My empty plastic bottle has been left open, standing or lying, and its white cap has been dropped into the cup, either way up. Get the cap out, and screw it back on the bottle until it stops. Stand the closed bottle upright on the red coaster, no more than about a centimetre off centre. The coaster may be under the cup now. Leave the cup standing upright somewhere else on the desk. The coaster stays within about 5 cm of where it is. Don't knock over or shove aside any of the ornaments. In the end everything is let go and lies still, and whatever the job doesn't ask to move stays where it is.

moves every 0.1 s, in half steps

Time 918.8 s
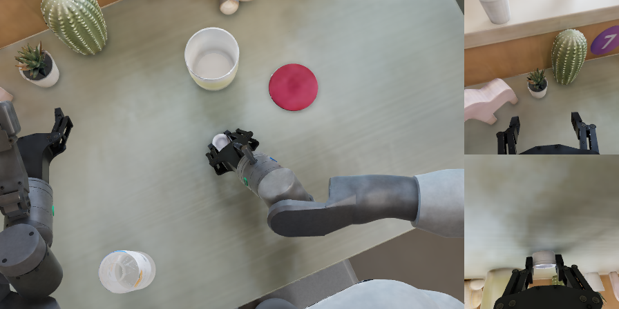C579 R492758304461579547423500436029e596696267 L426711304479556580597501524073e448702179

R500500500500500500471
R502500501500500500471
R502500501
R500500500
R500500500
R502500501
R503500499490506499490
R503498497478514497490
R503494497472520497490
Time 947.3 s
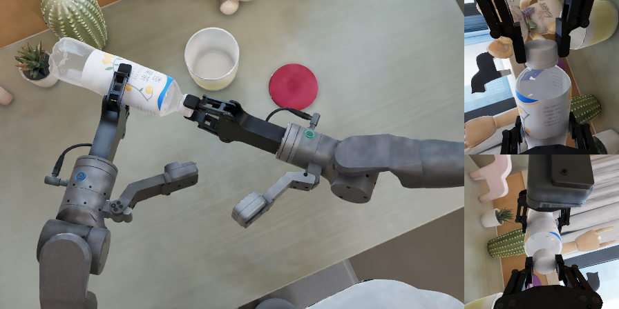C579 R481708307407500536509403522030e616673283 L461709318517535592487594467059e445700177

R500502500481500506490 L504498499
R502498501492500504490 L506498500
L506496500
L504496499
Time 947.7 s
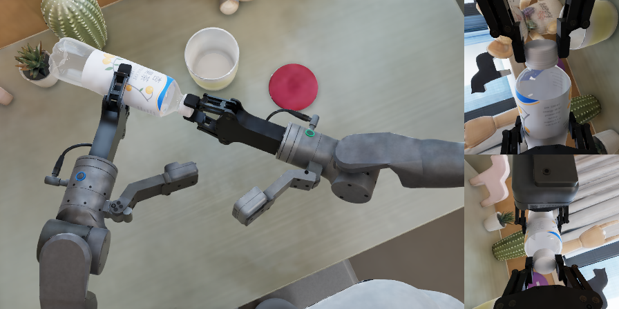C579 R481708307407500536511405528030e616673283 L461709318517535592487594467059e445700177

R500500500486500504490 L504498499
R500500500473500510490 L504498499
R500500500500500500490 L504498499
R500500500500500500490 L504498499
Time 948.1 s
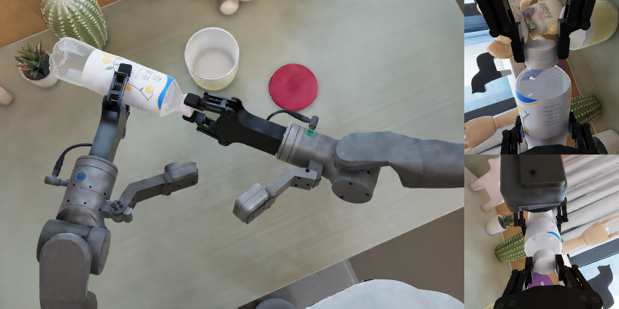C579 R481708307407500536513407534030e616674282 L461709318517535592487594467059e445700177

R500500500490500503490 L504498499
L504498499
L504498499
L504498499
R503500499500500500516 L504498499
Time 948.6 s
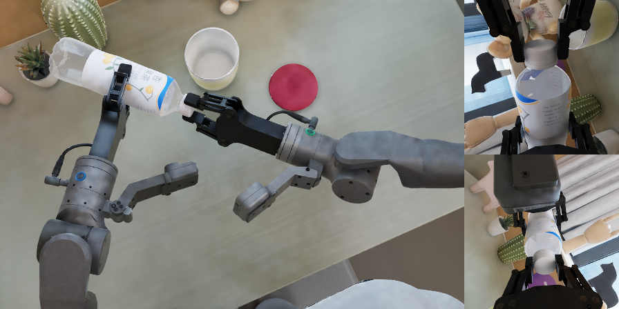C579 R481708307407500536514408537031e616674282 L461709318517535592487594467059e445700177

R503500499500500500516 L504498499
R500500500500500500513 L504498499
L494502500
L494502500
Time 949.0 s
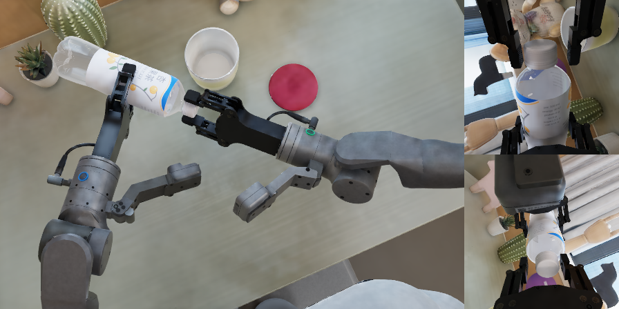C579 R481708307407500536514408537044e616674282 L463709318519534592487594468059e445700177

L494502500
L496502501
R510500495500500500506
R522500493500500500506
